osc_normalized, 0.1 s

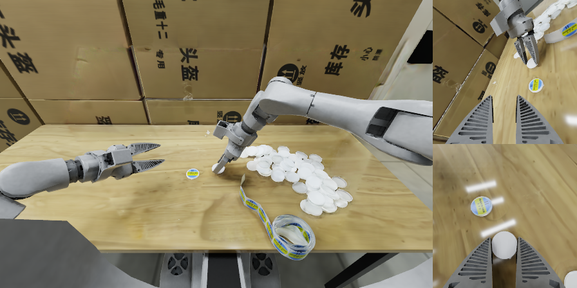R 295 12 28, 15 40 -91, 94 -34 0, 51. L 242 232 143, 72 -56 -41, -64 -30 -71, 48. Base. Camera -235 23 564, 79 0 -62, 0 -100 1

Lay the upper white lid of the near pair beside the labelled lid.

[0.000, -0.001, -0.019, 0.000, 0.000, 0.000, 0.24, 0.000, 0.000, 0.000, 0.000, 0.000, 0.000, 0.22, 0.000, 0.000, 0.000]
